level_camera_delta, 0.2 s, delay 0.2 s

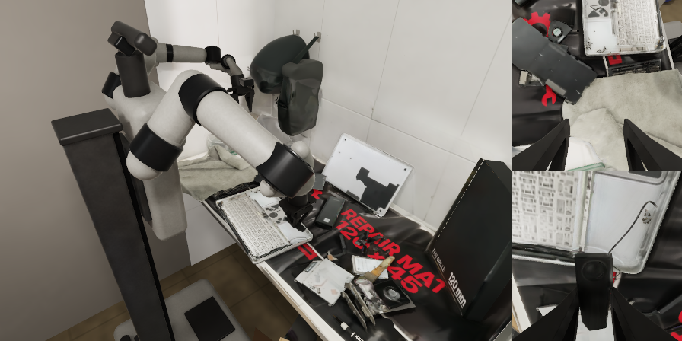R 129 702 734, 1 100 1, 80 -1 61, 25. L -44 502 1154, 22 85 -48, -91 0 -41, 44. Camera 802, 0 56 83, 100 0 0

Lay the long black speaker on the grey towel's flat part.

R459500554499498501485 L500500500500500500501
